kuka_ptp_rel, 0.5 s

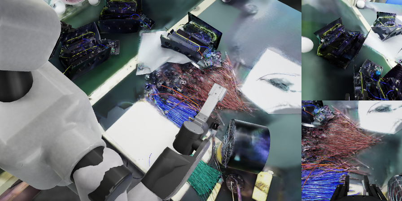R joints -16 13 4 -125 10 63 5, 423 -246 113, 71 7 -70, 11 -99 1, 30. L joints 30 35 -39 -101 -23 40 -53, 361 448 118, 70 -33 -63, -26 -94 21, 30. Camera -32 -374 973, 37 33 -87, 67 -74 0

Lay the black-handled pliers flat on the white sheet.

R: PTP_REL {A1 4.05, A2 18.88, A3 -6.63, A4 2.25, A5 57.52, A6 4.14, A7 -46.79}
R: GRIP(23.9)
L: PTP_REL {A1 2.85, A2 0.90, A3 -4.69, A4 -1.79, A5 -1.07, A6 1.64, A7 -2.64}
L: GRIP(29.9)
